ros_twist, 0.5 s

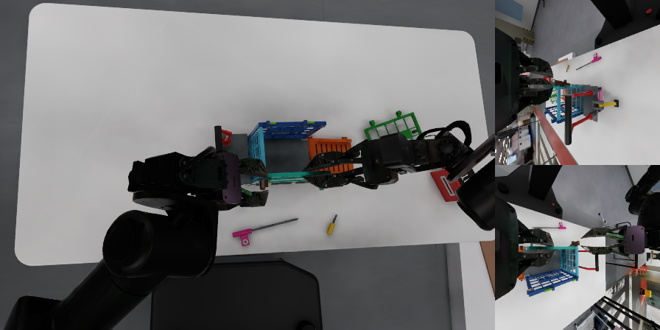R 391 -56 161, -4 72 -69, 100 4 -2, 8. L 368 42 193, 3 -71 -71, 100 4 0, 25. Camera 300 194 843, 15 -18 -97, -3 -98 18

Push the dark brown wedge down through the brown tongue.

right_twist: {linear: {x: -0.001, y: -0.001, z: 0.000}, angular: {x: 0.00, y: 0.00, z: 0.00}}
right_gripper: {position: 0.000}
left_twist: {linear: {x: 0.001, y: 0.000, z: 0.000}, angular: {x: 0.00, y: 0.00, z: -0.01}}
left_gripper: {position: 0.000}
